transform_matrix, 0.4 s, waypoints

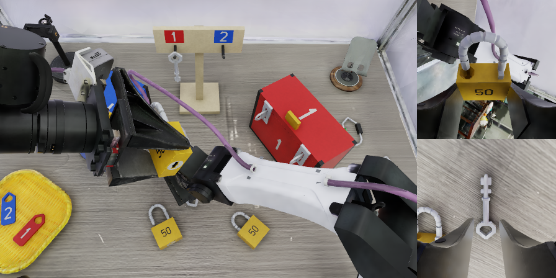R 253 34 40, 41 27 -87, 55 -83 0, 32. L 178 42 369, 25 -84 -49, 18 -45 87, 54. Camera 5 0 720, 48 -2 -88, -1 -100 2
right matrix: 0.726 0.553 0.409 0.253 0.481 -0.833 0.273 0.034 0.492 -0.002 -0.871 0.040; gripper: 0.032
left matrix: 0.951 0.180 0.250 0.178 0.306 -0.454 -0.837 0.042 -0.037 0.873 -0.487 0.369; gripper: 0.054

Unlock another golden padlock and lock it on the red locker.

right matrix: 0.738 0.517 0.433 0.288 0.444 -0.856 0.265 0.000 0.508 -0.003 -0.861 0.104
left matrix: 0.963 0.027 0.267 0.183 0.242 -0.519 -0.820 0.034 0.117 0.854 -0.507 0.356; gripper: 0.013
